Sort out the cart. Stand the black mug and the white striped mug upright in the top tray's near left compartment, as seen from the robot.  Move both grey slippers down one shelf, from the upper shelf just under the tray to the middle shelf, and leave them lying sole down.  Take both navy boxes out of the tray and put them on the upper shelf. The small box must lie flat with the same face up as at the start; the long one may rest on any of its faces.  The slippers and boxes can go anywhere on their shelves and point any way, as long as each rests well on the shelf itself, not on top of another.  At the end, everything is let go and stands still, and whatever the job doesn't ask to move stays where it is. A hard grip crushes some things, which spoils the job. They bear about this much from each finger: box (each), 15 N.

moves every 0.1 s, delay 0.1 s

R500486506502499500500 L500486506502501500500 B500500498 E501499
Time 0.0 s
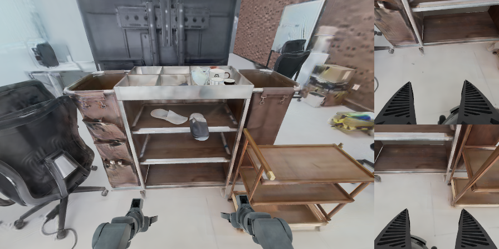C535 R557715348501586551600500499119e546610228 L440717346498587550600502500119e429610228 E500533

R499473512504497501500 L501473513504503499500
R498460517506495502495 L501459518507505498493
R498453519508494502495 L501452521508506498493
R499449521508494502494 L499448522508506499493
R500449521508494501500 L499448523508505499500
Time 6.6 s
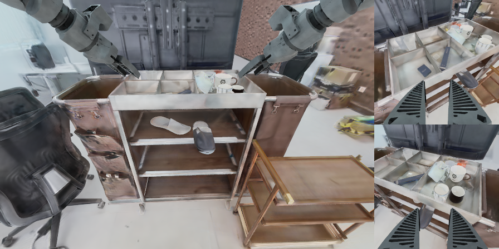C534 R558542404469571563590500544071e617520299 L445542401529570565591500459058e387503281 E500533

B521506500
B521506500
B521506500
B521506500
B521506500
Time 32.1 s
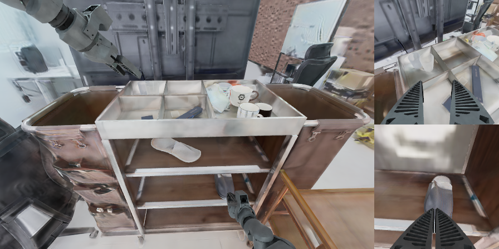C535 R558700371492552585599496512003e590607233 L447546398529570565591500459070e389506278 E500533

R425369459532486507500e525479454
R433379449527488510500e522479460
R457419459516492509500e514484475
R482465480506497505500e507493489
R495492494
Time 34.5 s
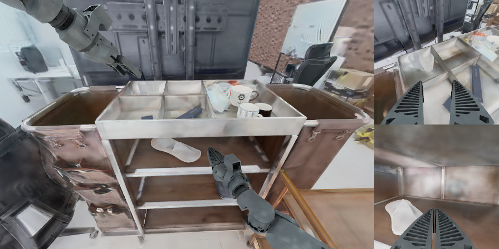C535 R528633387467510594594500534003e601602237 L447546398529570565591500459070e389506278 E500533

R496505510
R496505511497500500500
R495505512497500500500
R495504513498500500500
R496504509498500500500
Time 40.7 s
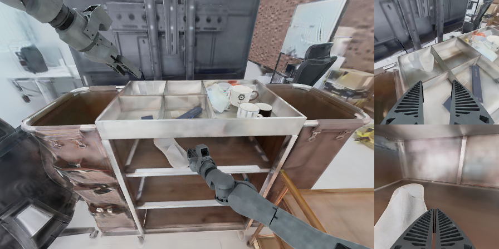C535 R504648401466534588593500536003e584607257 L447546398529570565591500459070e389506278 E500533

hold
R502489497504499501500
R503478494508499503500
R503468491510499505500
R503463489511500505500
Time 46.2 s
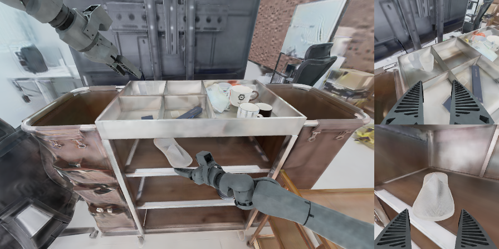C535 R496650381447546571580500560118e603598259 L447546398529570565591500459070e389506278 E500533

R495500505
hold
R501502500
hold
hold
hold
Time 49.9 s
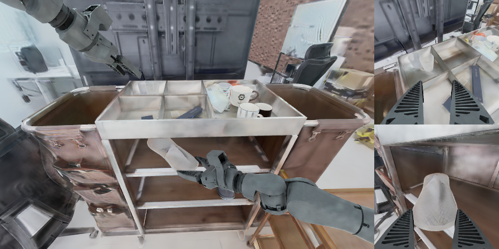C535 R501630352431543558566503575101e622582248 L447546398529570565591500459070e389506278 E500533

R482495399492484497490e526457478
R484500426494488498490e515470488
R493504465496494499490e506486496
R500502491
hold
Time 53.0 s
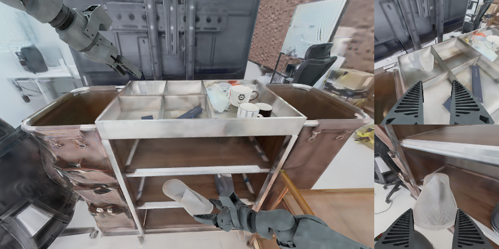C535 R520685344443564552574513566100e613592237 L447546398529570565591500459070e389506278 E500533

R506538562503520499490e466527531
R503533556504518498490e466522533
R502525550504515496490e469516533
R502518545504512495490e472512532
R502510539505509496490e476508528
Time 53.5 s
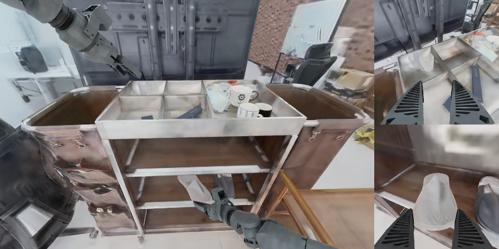C535 R523704366465564568591505542100e598603249 L447546398529570565591500459070e389506278 E500533

R502504530505506497490e483504521
R501500521503504498490e489502514
R500497511e495501507
R499497504
hold
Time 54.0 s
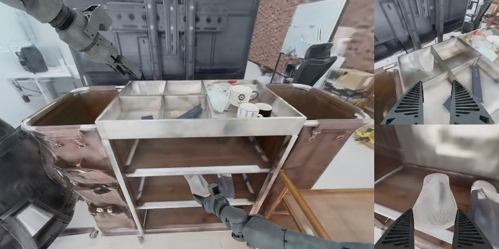C535 R523706374471562573593500537100e592604256 L447546398529570565591500459070e389506278 E500533

hold
hold
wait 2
R500502502e498501501
R500507505e492503503
R500514508e485505505
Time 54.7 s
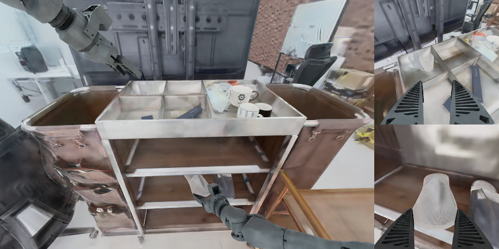C535 R524707375472562573593500536100e590605257 L447546398529570565591500459070e389506278 E500533

R499518511500501501490e478506507
R498521512e472507508
R496522511e468507509
R494522508e466505509
R494520506e466504509
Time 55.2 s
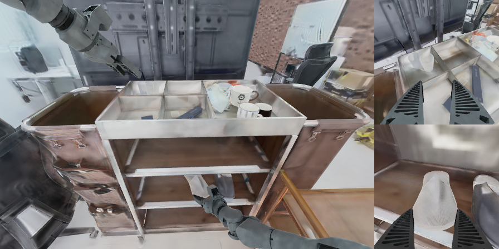C535 R523718380472562573594501535100e578608260 L447546398529570565591500459070e389506278 E500533

R493517504e468502508
R493514501500498499490e472501507
R493510499e479500505
R495506498e487500503
R496502499e494500501
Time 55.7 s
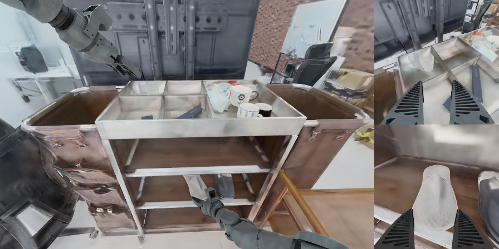C535 R522724381472562573593500536099e567608263 L447546398529570565591500459070e389506278 E500533

R497501499
R499501499
R500502498
R500502498
hold
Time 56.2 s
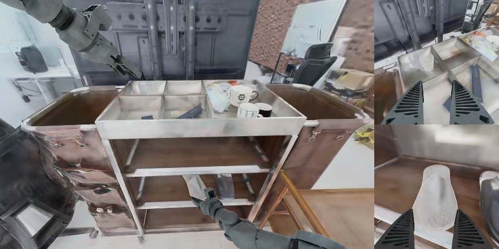C535 R521724381471562573593500536099e565608263 L447546398529570565591500459070e389506278 E500533

hold
hold
R500501499500500500521
R500501499500500500521
R502496494500500500519
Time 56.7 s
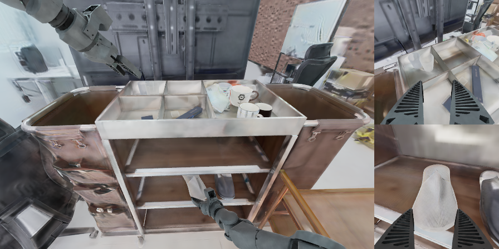C535 R521724380471563573593500537115e568608262 L447546398529570565591500459070e389506278 E500533

R503492490
R510491482
R512489477
R514487472
R515486469
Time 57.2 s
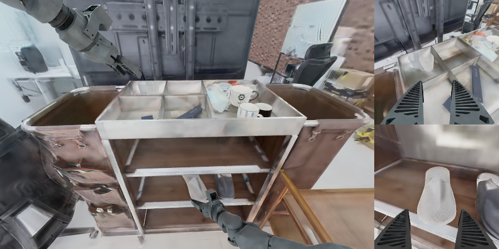C535 R523717373471562573593500537117e581608256 L447546398529570565591500459070e389506278 E500533

R514488472
R512491476
R508496486
R505501494
R503502499
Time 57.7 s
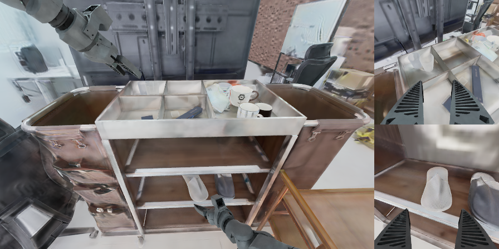C535 R527713364471562573593500537117e593605249 L447546398529570565591500459070e389506278 E500533

R502502499
R502502499
R502501499
R502501499
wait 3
L503499502e501498501
L509497505501498499500e502494501
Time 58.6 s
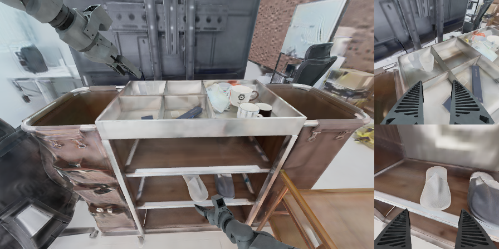C535 R527713364471562573593500537117e593605249 L447546398529571565591500459070e389506278 E500533

L517492510502496498500e504489501
L520489512503493497500e506484501
L518489511503490497500e507481499
L510492508501488497500e507480498
L501496505499486497500e507480497
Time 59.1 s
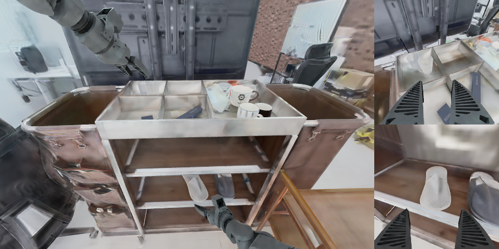C535 R527713364471562573593500537117e593605249 L454547402522570568596496473070e392499279 E500533

L494499502498486498500e506482496
L491501499498487498500e504486495
L494499499499492499500e502491496
L498496500500497500500e501496498
L500497500
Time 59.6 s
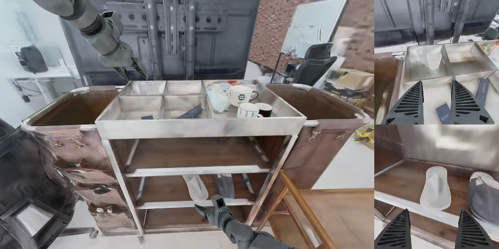C535 R527713364471562573593500537117e593605249 L451549402512572568599493490070e394493278 E500533

hold
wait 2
L506501499e501499500
L519507497499499498500e507493504
L533516493496498498500e514484507
L538519490495497499500e522476509
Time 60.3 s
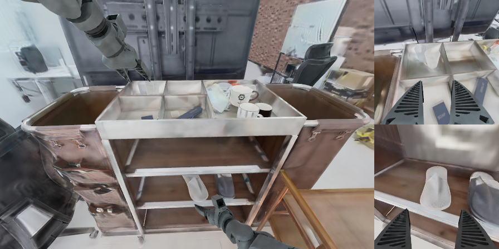C535 R527713364471562573593500537117e593605249 L457554400512575565599491493070e398490279 E500533

L532523488495494500500e527471507
L517525487495490502500e529469503
L500523488496487503500e529469499
L485519490498487504500e526472496
L479511494500488504500e520478494
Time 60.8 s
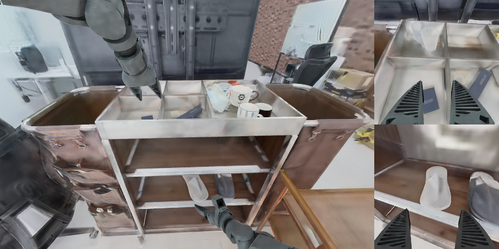C535 R527713364471562573593500537117e593605249 L461570393498582558599494513070e409478282 E500533

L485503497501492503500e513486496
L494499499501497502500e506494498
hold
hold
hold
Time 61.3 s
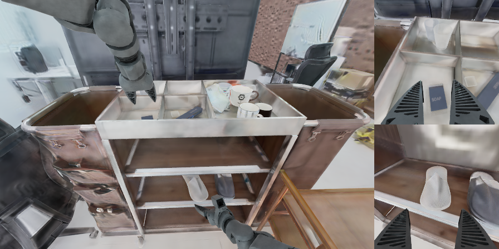C535 R527713364471562573593500537117e593605249 L457571392492581558598496519070e414474282 E500533

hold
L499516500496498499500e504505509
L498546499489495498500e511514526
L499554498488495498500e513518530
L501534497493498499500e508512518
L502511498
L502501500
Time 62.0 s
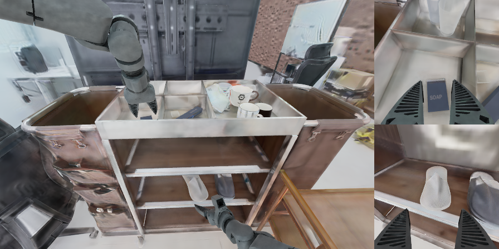C535 R527713364471562573593500537117e593605249 L456586392491588547597496526070e417478289 E500533

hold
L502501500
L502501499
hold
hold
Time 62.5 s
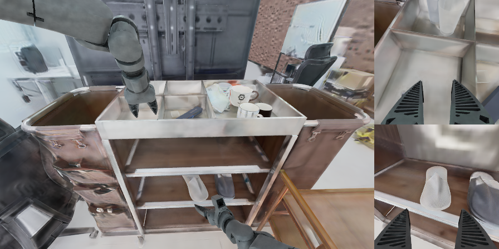C535 R527713364471562573593500537117e593605249 L456587392491588547597496526070e417478289 E500533

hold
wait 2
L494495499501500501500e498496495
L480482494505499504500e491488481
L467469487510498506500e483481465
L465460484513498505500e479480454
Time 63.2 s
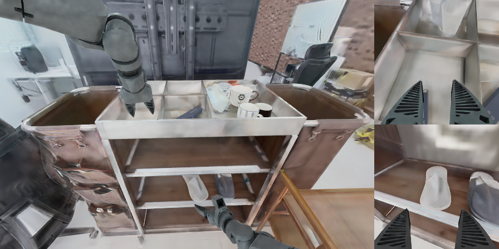C535 R527713364471562573593500537117e593605249 L449582388486585552597500526070e414475283 E500533

L474461483512499504500e480484455
L486471488509500502500e486490468
L494485495505500500500e493496484
L498494500
L499498502
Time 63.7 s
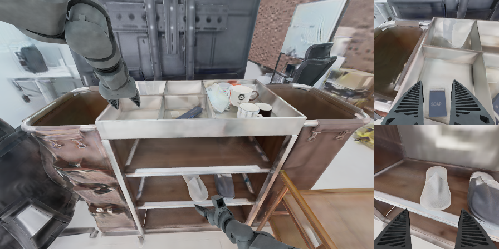C535 R527713364471562573593500537117e593605249 L443571383484578561597500526070e409470270 E500533

L498499501
L498499501
hold
hold
hold
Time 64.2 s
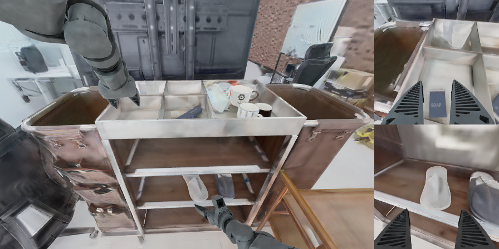C535 R527713364471562573593500537117e593605249 L442571383483577561596500527070e408471270 E500533

hold
L500516501497502500500e501504507
L499546500491505498500e499512519
L497556495489506498500e498515521
L498533494493504499500e498509512
L500510497
hold
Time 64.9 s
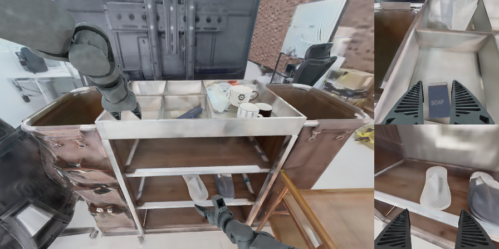C535 R527713364471562573593500537117e593605249 L442586383489583554598500520070e408474275 E500533

hold
hold
L501506500e501501504
L501516500500499500500e502504508
L500518499e502505510
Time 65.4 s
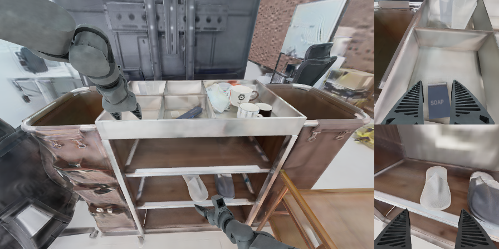C535 R527713364471562573593500537117e593605249 L442589383489583554598500521070e408475276 E500533

L501511499e502503506
L501503500
hold
hold
hold
hold
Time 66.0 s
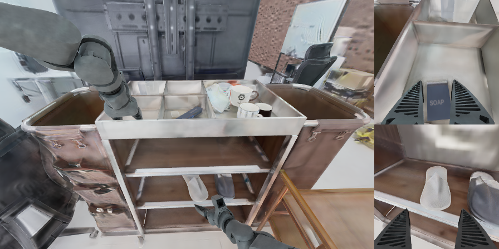C535 R527713364471562573593500537117e593605249 L442592383489583554598500521070e408476278 E500533

hold
hold
L500501499500500500474
L500500499500500500474
L499500500500500500489
Le504497501
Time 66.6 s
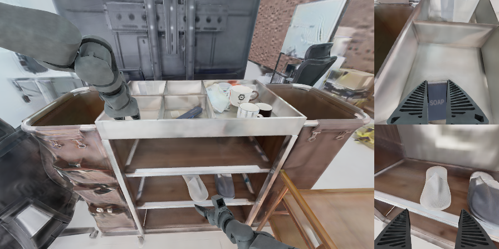C535 R527713364471562573593500537117e593605249 L442592382489583554598500521045e408475278 E500533

Le504497501
hold
hold
L500493500501499501500
L500486499
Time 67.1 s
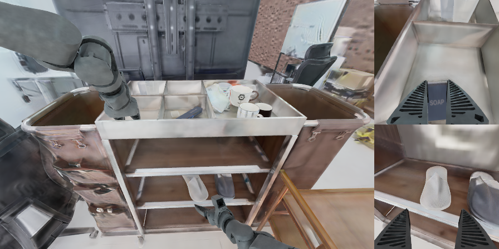C535 R527713364471562573593500537117e593605249 L441591382488583554598500522046e409474277 E500533

L503476499503500500500
L503471499504501501500
L503464498504501501500
L503458497504501501500
L503451497506501501500e505481471
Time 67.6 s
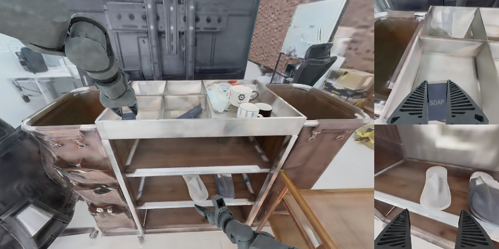C535 R527713364471562573593500537117e593605249 L442576382486580559597500522046e408470269 E500533

L503447497507501501500e507480468
L508449486508505502500
L513455474508508502500
L518462465508510501500
L520466462509512500500
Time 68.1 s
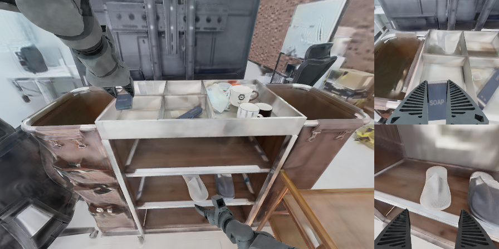C535 R527713364471562573593500537117e593605249 L446556375489573568599500516046e406466252 E500533

L521468460509512500500e479512445
L521468462509512500500e484514446
L517471470508510501500
L515476476507508501500
L508487487504504501500
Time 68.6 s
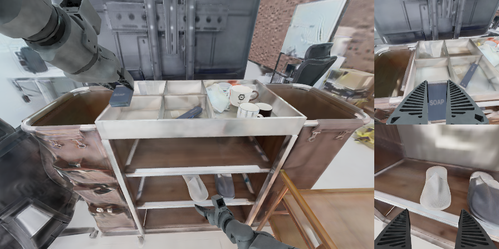C535 R527713364471562573593500537117e593605249 L454543358502563578600499498046e397472230 E500533

L503494495
hold
hold
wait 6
L501505500499501500500e498501503
L502519500497502502500e497502510
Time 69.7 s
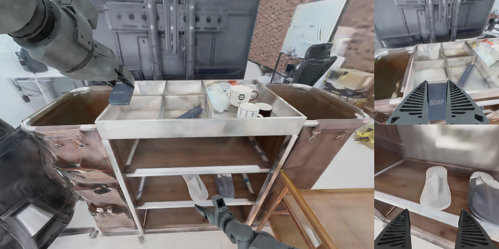C535 R527713364471562573593500537117e593605249 L456541355503561579600501495046e396474229 E500533

L503538499495503504500e496502521
L506556495492505505500e495504531
L509568490491507505500e494507538
L513577483489508505500e493511543
L517582474488509504500e493516547
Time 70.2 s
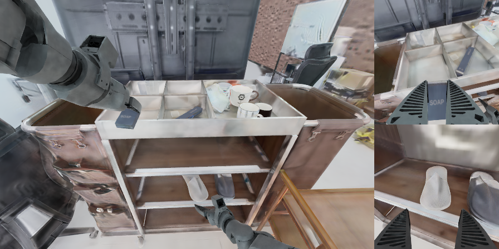C535 R527713364471562573593500537117e593605249 L459567352505571570598509484046e393477241 E500533

L521582467488510503500e493521548
L523578460488510501500e493526545
L525571455488510500500e493529541
L526561453489509499500e494530536
L525550455491507497500e495529530
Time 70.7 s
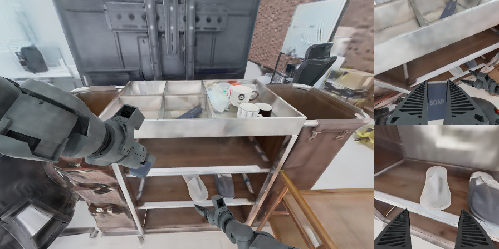C535 R527713364471562573593500537117e593605249 L469600336513582556594509466046e390487260 E500533

L522539460492505496500e495526522
L517527468494504497500e496521515
L510515481497502498500e498513509
L505506493e499506503
L501502499
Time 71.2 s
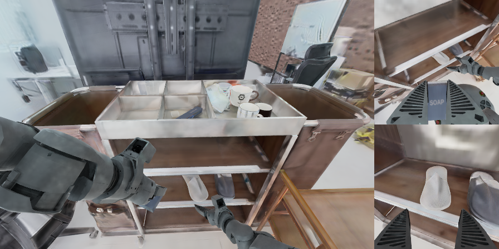C535 R527713364471562573593500537117e593605249 L478614321520586547590502457046e388496269 E500533

hold
hold
hold
L500500505e500501501
L499501515502497499500e500504504
L497503530505495498500e501509509
